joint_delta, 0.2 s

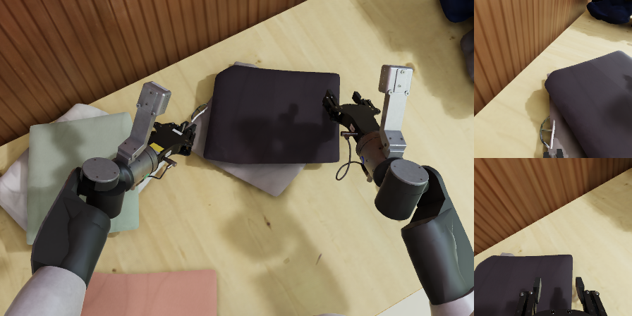R joints -21 10 14 -122 44 36 -28, 437 -361 115, 83 -22 -52, -41 -86 -30, 47. L joints -56 15 85 -55 -58 14 -20, 556 -93 31, 35 -72 -59, -87 -49 8, 10. Camera 109 41 1092, 31 -17 -94, -48 -88 0

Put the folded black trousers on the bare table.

R500500500500500500500499 L500500500500500500500490
